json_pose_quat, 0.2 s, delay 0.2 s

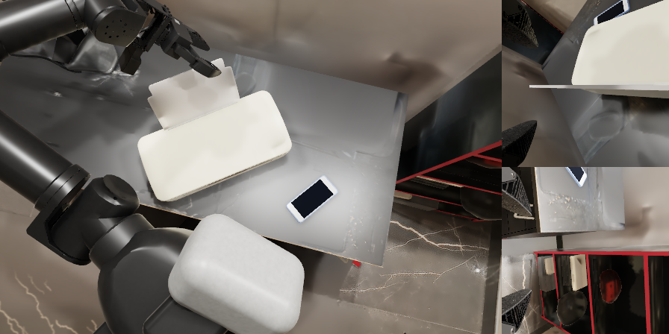R 273 -443 208, 75 31 -59, 39 -92 2, 92. L 413 392 284, 42 -47 -78, 38 87 -32, 92. Camera 149 13 1102, 15 15 -98, 70 -72 0
{"right": {"position": [0.273, -0.443, 0.208], "rotation": [0.083, -0.873, -0.182, -0.446], "gripper": 0.092}, "left": {"position": [0.413, 0.392, 0.284], "rotation": [0.259, 0.144, 0.931, -0.212], "gripper": 0.092}}

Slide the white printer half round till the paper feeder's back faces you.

{"left": {"position": [0.412, 0.388, 0.267], "rotation": [0.261, 0.144, 0.931, -0.212], "gripper": 0.048}}
